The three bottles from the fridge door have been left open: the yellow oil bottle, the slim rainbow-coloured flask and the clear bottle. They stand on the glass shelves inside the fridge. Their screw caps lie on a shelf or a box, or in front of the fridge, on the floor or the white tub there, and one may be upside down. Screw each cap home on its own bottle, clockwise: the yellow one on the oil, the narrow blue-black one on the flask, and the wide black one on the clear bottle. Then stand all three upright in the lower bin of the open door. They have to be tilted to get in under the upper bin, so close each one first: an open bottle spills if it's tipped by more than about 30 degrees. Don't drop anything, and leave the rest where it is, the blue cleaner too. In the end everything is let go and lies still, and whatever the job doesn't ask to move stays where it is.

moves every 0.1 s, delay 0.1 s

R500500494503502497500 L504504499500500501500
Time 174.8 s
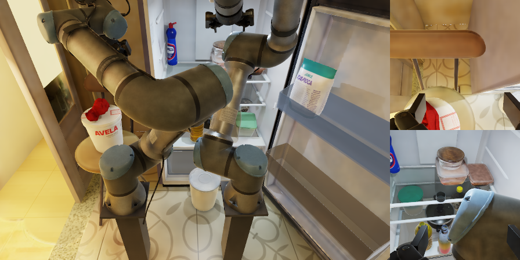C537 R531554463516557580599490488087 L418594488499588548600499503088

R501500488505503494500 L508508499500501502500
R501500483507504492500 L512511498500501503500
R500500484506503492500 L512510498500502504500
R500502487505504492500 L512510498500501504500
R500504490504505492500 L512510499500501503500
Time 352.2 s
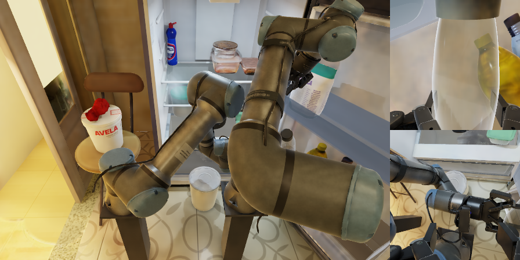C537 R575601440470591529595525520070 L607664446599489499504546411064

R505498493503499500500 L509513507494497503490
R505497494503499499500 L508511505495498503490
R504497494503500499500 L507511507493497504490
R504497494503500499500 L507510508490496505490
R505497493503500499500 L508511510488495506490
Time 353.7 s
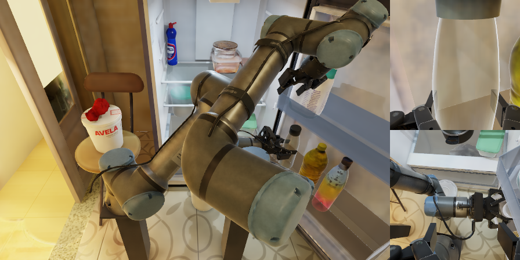C537 R581597432475588541596517523070 L617677456597516519517508402064

R501500498501500500500 L502505500497498502490
R501499499 L502505500
R501500499 L502505500498499502490
L502505500
R500500499501500499500 L502504500498499502490
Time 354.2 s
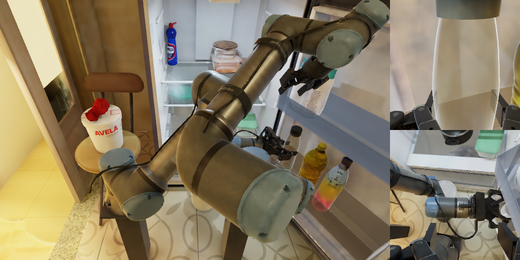C537 R582597431475587542596517523070 L617680456596520520519505402064

L501502500498499501490
R500500499 L502503500
R501500499 L501502500499499501490
L501502500
L501503500499499502490
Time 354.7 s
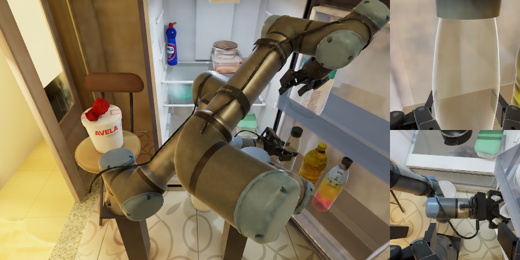C537 R582597431475587542596516523070 L618681457595522521521503402064

R500499499 L501502499
L501502499498500501490
L501501500
R501500499 L501502500499500501490
L501502501
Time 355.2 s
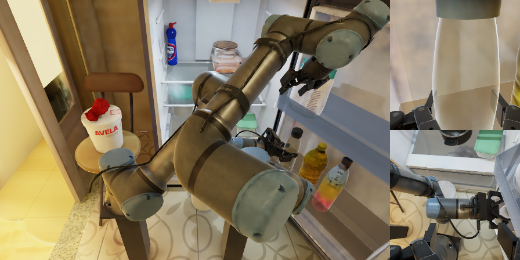C537 R582597431475587543596516523070 L618682456595523521521502402064

L501502501499499502490
L501501499
R500500499501500500500 L501501500
L501501499499500500490
hold
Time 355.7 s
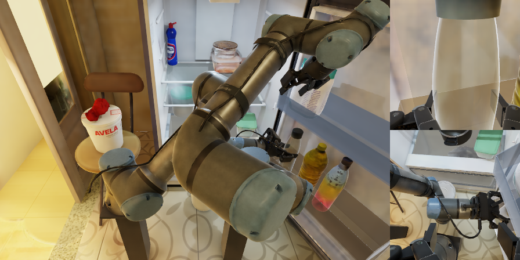C537 R582596430476587543596516523070 L619684457594525521522501402064

hold
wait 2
L500501500
L500502500
L500503500
hold
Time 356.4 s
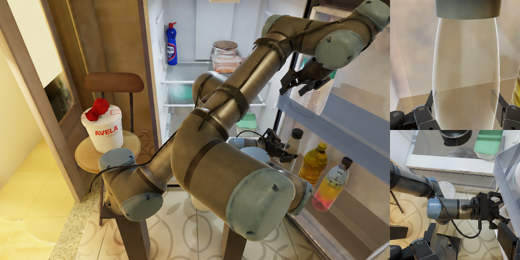C537 R582597430476587543596516523070 L619684456594525521522500402064

hold
L500501501
L500502501
L500502501
L500502500
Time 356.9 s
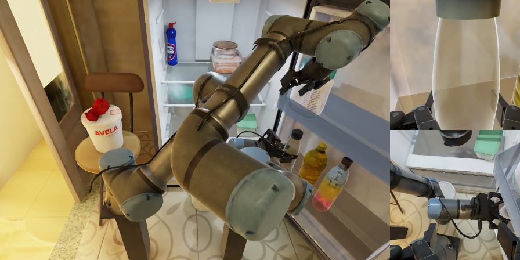C537 R582597430476587543596516523070 L619685456594525521522500402064

hold
L500503500
hold
L500502500
L500501500
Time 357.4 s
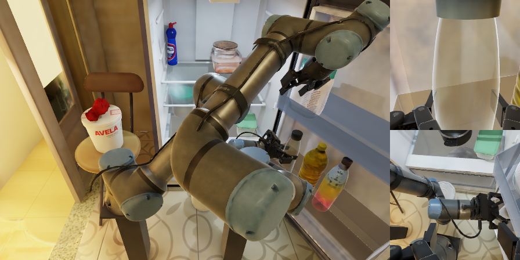C537 R582597430476587543596516523070 L619686456594525521522500402064

L500502500
L500502501
L500500500
hold
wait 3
L500500500500500500517
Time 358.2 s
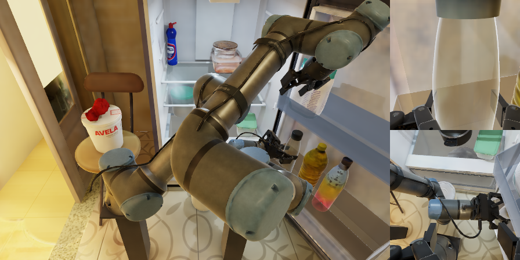C537 R582597430476587543596516523070 L619686456594525521522500402064

L500500500500500500517
L500500500500500500517
L500500500500500500513
hold
hold
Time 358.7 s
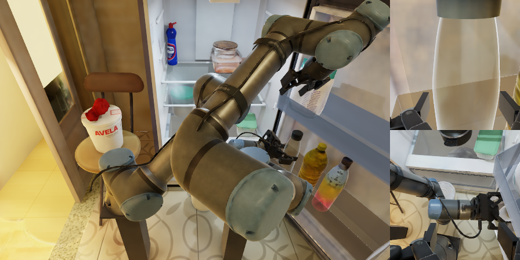C537 R582597430476587543596516523070 L619686456594525521522500402081

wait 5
L492495498
L484489496
L474482495
L471479495
L466476494
L465475493
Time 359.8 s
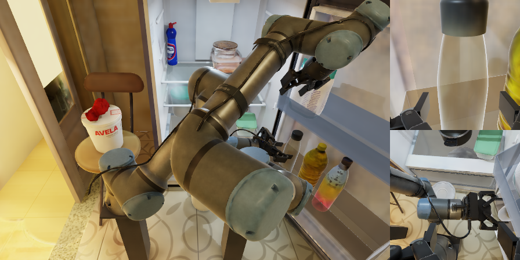C537 R582597430476587543596516523070 L608679454594525521522500402081

L477484496
L490493499
hold
hold
hold
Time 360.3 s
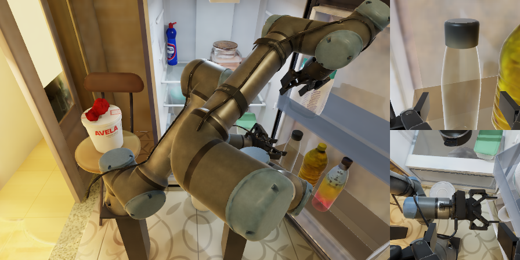C537 R582597430476587543596516523070 L603675453594525521522500402081

hold
hold
hold
hold
hold
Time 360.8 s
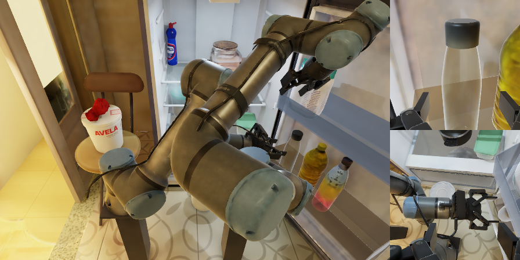C537 R582597430476587543596516523070 L603675453594525521522500402081

hold
hold
hold
hold
hold
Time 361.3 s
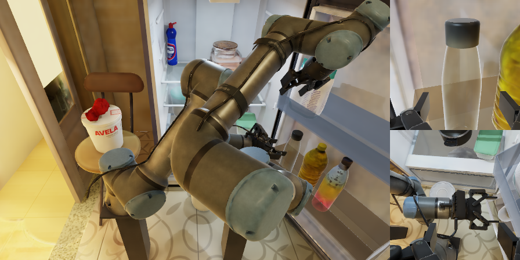C537 R582597430476587543596516523070 L602675453594525521522500402081

done
